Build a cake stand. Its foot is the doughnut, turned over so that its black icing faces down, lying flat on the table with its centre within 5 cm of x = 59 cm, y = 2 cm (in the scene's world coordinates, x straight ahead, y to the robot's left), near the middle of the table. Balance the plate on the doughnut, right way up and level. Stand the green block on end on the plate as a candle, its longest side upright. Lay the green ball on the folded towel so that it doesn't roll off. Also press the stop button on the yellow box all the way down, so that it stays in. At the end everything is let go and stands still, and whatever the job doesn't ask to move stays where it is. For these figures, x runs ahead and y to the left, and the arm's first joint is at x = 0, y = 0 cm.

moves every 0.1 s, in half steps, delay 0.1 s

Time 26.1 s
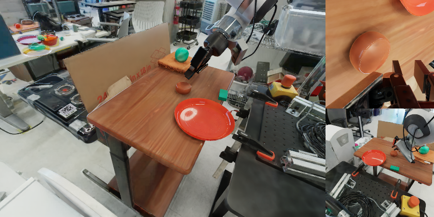C539 R526570378439570461464433435021e609433342

R540488481452560447500
R540488479450566442500
R537490482460554453500
R538488480456562447500
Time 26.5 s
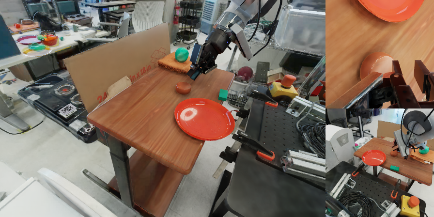C539 R529570377446575461431435470021e609432339

R540488479456570443500
R540490481463560450500
R540488479461568445500
R543488478459574442500
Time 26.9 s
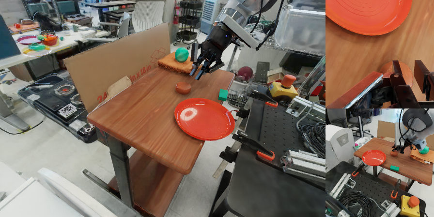C539 R532569375453579461412452507021e609430336

R540490481467562452500
R540488479465570447500
R541490477465578442500
R538490480471564452500
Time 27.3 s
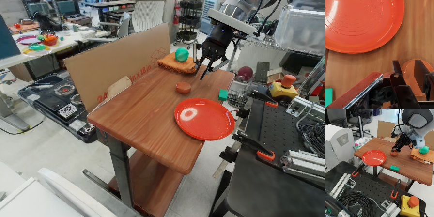C539 R535568374461583461413480545021e609429333

R539488478469572447500
R541488477469580442500
R539488478475566453500
R540486474473574448500
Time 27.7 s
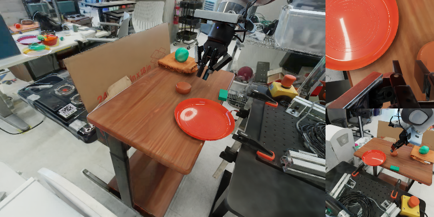C539 R538568373469588463435509576021e609427330

R544486472472586441500
R548484471470596436500
R541484473477576450500
R538484474480572453500
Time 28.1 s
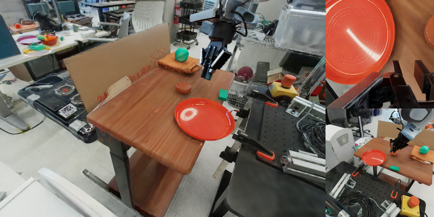C539 R541567372478591464477531592021e608427327

R540486474482572452500
R539486476484562458500
R534486478487550466500
R529488480490530478500
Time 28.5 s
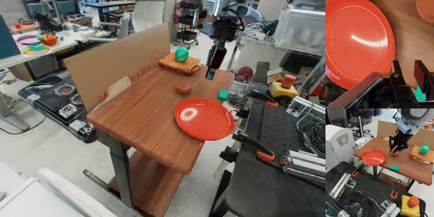C539 R544567371485592465518537591021e608426325

R525488483492516488500
R523490484494506493500
R523490484494502495500
R523490484494500495500
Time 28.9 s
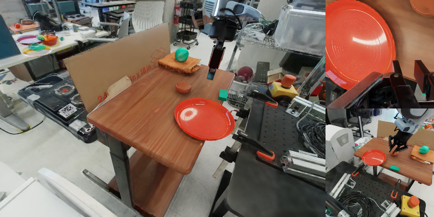C539 R544567370486593465529537588021e608426324

R523490484495500498500
R517490486
R511490490
R505492494
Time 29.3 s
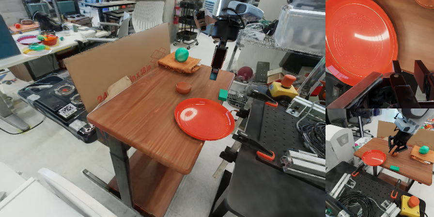C539 R546566369488592463529539587021e609425324

R502496496
hold
hold
R498504504
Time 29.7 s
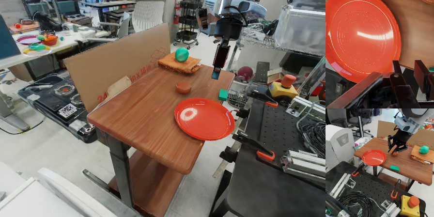C539 R547565368487592463529539587021e610424323

R498504504
R498504504
R498504504
R498504504
R498504504
R498504504
R496516500
R494526495
R487554485
R480576477
R475590473
R477594474
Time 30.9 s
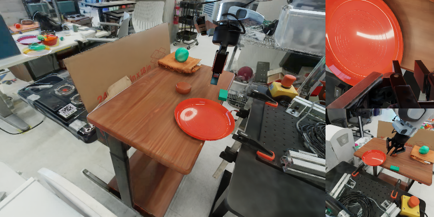C539 R547570365488592462530539587021e607426324

R480580482
R481562489
R479540497
R479526502
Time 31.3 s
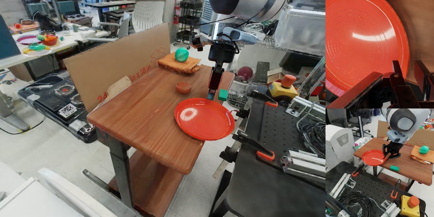C539 R546581361490592463531539587021e601431324

R481514507
R483510508
R484508506
R486508507
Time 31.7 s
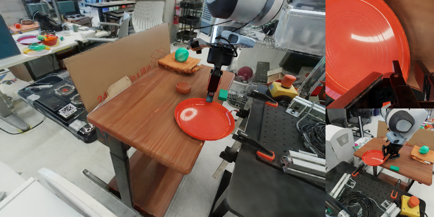C539 R545583361490592463531538587021e599432324

R486508507
R486508507
R489508506500500504478
R492508503499500502478
R497504503500500500481
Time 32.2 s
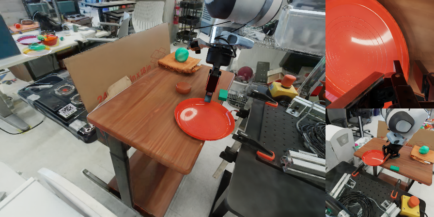C539 R544583361488592463530539587014e599433325

R497502501500500500490
R500474500
R501450498
R501424498
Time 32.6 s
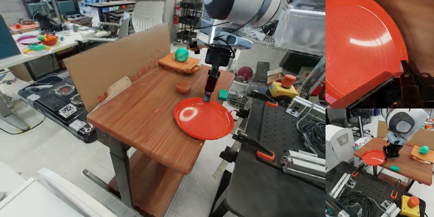C539 R543584362487592463529539587003e599433325

R506404496
R509416489
R515436482
R521462479495500496497
